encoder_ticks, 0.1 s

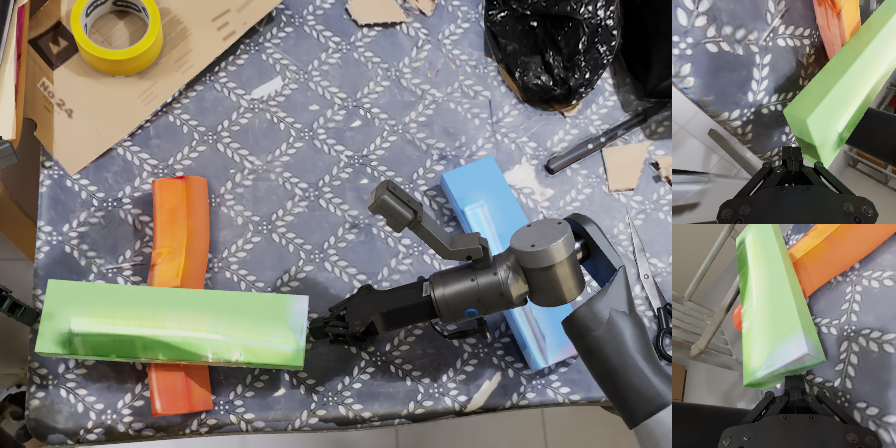R joints 24 44 -43 -92 45 46 58, 323 -54 52, -14 89 -44, 72 -21 -66, 0. L joints -96 59 126 -79 -78 55 -62, 343 249 61, -31 -60 -74, -40 -62 67, 0. Camera 160 -1 883, 32 -9 -94, -4 -100 8
2320,2547,1563,1000,2563,2571,2711,0,961,2722,3487,1154,1163,2672,1341,0

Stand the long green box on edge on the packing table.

2322,2539,1561,999,2562,2576,2706,0,952,2717,3499,1145,1150,2673,1354,0
